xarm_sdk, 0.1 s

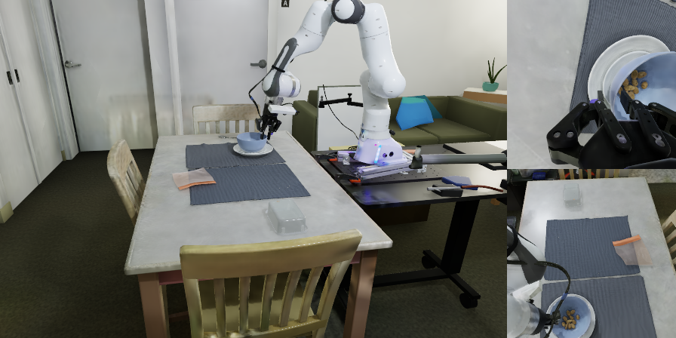R 424 -271 75, 19 -1 -98, 95 27 18, 35. Camera 773 1349 574, -16 -91 -37, -98 17 0
arm.set_servo_cartesian([424.3, -271.0, 75.1, 169.8, 3.6, 105.1])
arm.set_gripper_position(337)

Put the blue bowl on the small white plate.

arm.set_servo_cartesian([416.5, -267.4, 130.0, 169.6, 2.7, 104.6])
arm.set_gripper_position(422)
